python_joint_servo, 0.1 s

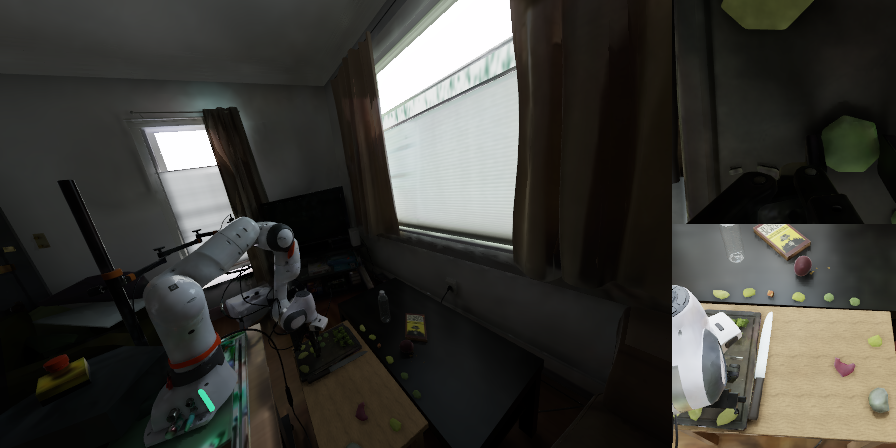R joints 27 64 4 -127 11 192 17, 359 198 60, -1 1 -100, 0 100 1, 29. Camera 255 -620 885, 37 90 -22, 89 -41 -18
arm.servo_j([0.463, 1.118, 0.075, -2.217, 0.196, 3.349, 0.297])
arm.gripper.move(0.029)

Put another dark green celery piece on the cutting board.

arm.servo_j([0.471, 1.128, 0.062, -2.199, 0.198, 3.341, 0.297])
arm.gripper.move(0.000)
